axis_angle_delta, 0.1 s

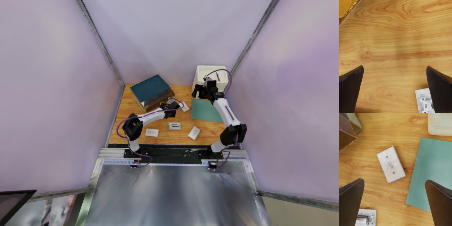R 431 -195 252, 75 28 -60, 13 -95 -28, 85. L 342 61 111, 69 9 -71, -10 -97 -22, 85. Camera -158 25 954, 50 1 -86, 2 -100 0

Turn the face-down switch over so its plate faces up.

right position: 0.0 0.0 0.0
left position: -1.3 -2.6 0.3; rotation: 0.03 0.22 -0.98 15.9; gripper: 8.5
